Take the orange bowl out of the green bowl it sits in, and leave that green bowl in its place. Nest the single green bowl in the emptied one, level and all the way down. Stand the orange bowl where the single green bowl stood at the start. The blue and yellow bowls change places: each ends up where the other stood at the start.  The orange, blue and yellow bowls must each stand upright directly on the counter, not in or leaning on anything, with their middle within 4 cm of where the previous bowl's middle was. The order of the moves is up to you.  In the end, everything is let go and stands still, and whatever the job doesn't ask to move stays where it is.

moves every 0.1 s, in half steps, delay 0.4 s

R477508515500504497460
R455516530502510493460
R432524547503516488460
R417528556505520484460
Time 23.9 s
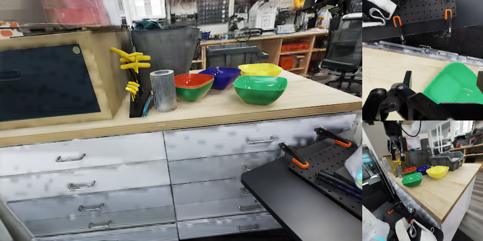C528 R610514404490597476404484477088e639438303

R410530561504524482468
R432520549502520486478
R432516552502522486487
R429516559503526485500
R423516561507528482500
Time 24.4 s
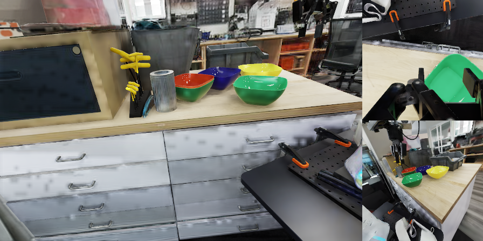C528 R602518409494598479402491483052e636436308

R415520563506530478500
R413524564506532478500
R422522562506530478500
R425524567506530475500
R427526569506530475500
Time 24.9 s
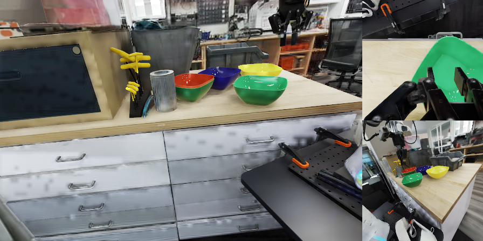C528 R592522416501598481400500496034e631433317

R430524566506528475500
R425528567507528477500
R424530568507530477500
R423532567507528477500
R421536568506528478500
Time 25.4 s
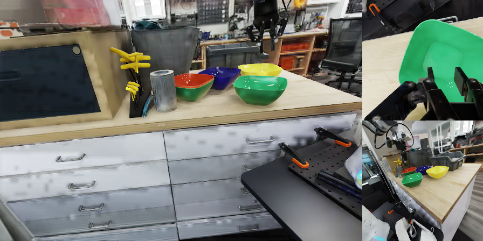C528 R577528425512598483402515516034e622431332

R425538563504526479500
R434534555503522480500
R446528548502518483500
R461516538502514486500
R471514527500512487500
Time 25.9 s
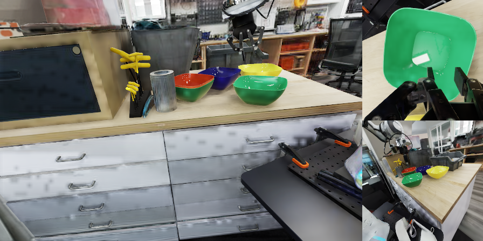C528 R565535434522596484409526533034e614432348

R480510520500510490500
R485510514500508490500
R488508511501506492500
R490508510501506492500
R490506510501506492500
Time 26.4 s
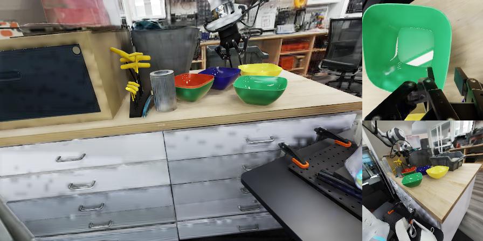C528 R556542440527595483415532542034e607437361

R490508510501506492500
R490506510501504492500
R493502510500504493500
R494496509501502494500
R498492507
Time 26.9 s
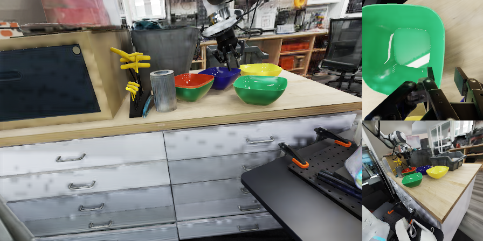C528 R555545442529594482417534545034e605438365

R499490506
R498490504
R498490504
R498490504
R498494501
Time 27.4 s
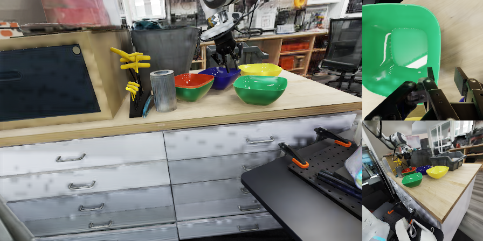C528 R554547442529594482418534545034e604440367

hold
hold
hold
hold
hold
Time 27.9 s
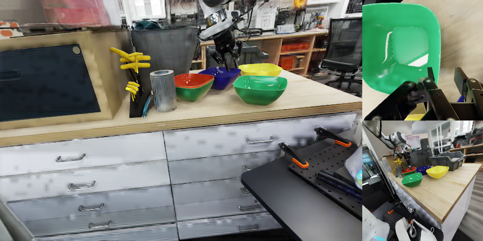C528 R553546443531593483419536546034e604440367

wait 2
R506516495
R513534490
R520556487
R523572485
R520564490
R519554495
R518544497504502505500
